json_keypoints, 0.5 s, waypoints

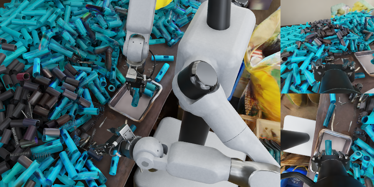R 277 18 76, -1 0 -100, 97 22 -1, 29. L 296 316 156, 78 -23 -58, -28 -96 2, 88. Camera -105 830 1217, 26 -57 -78, -91 -41 0
{"right": {"points": [278.1, 17.9, 195.9, 253.3, 13.0, 76.0, 301.4, 23.9, 75.7]}, "left": {"points": [201.9, 344.5, 225.9, 280.8, 264.7, 157.3, 310.5, 368.3, 155.6]}}

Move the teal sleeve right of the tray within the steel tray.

{"right": {"points": [283.1, -16.7, 196.3, 271.9, -33.7, 76.4, 293.1, -0.7, 76.2]}}
